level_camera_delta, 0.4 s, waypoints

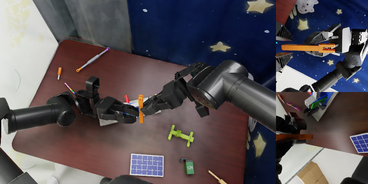R 23 732 215, -76 61 -23, -18 -53 -83, 12. L -12 778 202, 91 -25 -33, -42 -48 -77, 25. Camera 969, 0 93 36, 100 0 0

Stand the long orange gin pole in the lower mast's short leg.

R465513517525479492488 L440527499503497533501
